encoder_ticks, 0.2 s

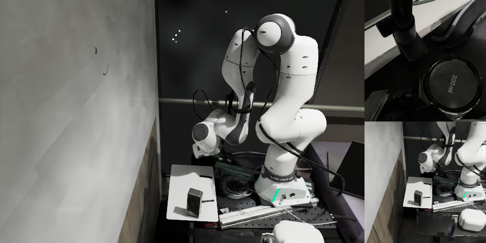R joints -74 12 47 -163 -75 132 -11, 193 -201 54, -37 -49 -79, -81 59 1, 72. Camera 362 741 893, 3 -83 -56, -100 -3 0
1204,2180,2579,191,1196,3548,1924,72

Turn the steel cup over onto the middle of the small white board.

1212,2221,2566,214,1177,3521,1953,72
